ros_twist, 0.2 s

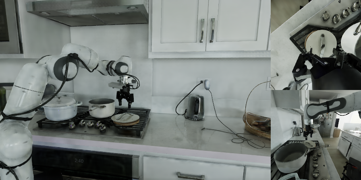R 633 216 150, -3 1 -100, -22 98 2, 87. Camera 50 -810 470, 54 82 -17, 84 -55 0

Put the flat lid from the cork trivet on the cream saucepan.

twist: {linear: {x: 0.001, y: 0.002, z: -0.002}, angular: {x: 0.00, y: 0.00, z: 0.02}}
gripper: {position: 0.087}
